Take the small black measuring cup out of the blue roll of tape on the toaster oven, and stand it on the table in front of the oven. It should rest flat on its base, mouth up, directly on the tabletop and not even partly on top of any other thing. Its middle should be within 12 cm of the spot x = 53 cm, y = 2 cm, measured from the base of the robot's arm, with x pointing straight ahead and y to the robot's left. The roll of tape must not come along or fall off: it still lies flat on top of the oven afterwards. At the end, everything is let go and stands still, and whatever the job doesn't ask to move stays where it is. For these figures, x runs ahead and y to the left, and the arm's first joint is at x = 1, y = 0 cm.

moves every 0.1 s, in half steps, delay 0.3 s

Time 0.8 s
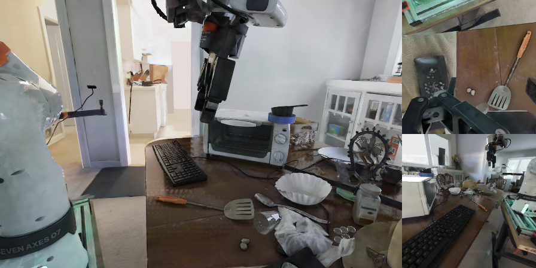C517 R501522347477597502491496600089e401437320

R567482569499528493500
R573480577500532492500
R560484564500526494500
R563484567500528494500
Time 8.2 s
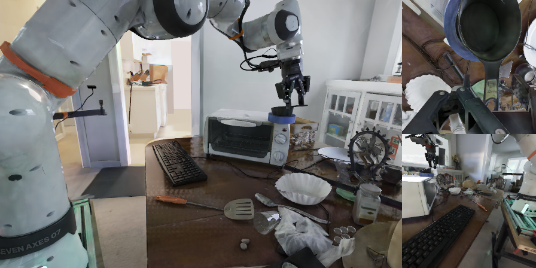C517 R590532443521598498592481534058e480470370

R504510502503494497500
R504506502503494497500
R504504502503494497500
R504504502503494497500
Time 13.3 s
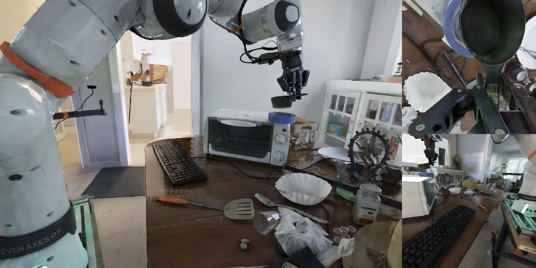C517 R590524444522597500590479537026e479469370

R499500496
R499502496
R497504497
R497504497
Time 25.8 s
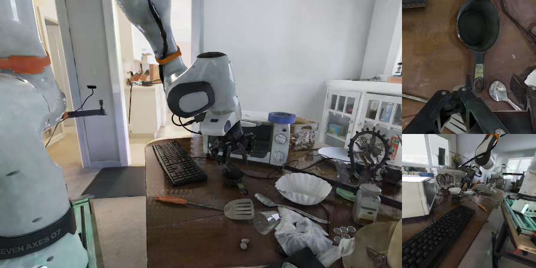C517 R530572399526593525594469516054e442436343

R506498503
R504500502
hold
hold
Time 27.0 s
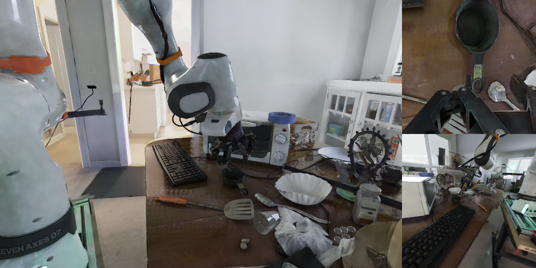C517 R530572400527593525593468516054e443436344

hold
hold
hold
hold
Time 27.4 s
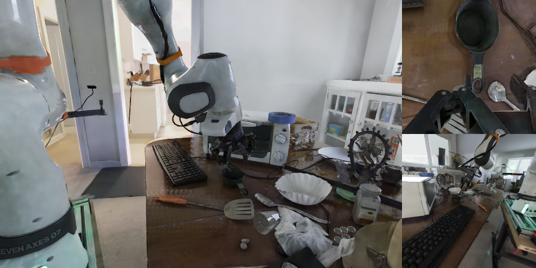C517 R530572400527593525593468516054e443436344

hold
hold
hold
hold
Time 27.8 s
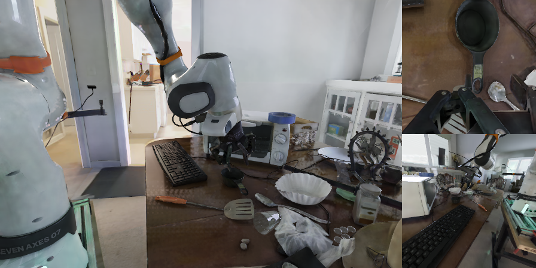C517 R530572400527593525593468516054e443436344

done
